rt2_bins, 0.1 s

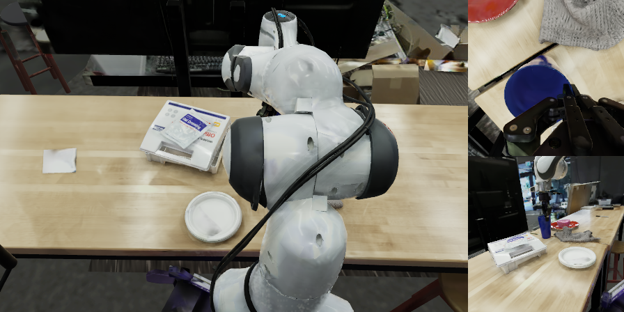R 525 210 137, 4 -1 -100, -99 15 -4, 5. Camera -212 1 908, 58 25 -78, 41 -91 0

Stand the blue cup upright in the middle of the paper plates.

0 128 128 128 128 127 128 254
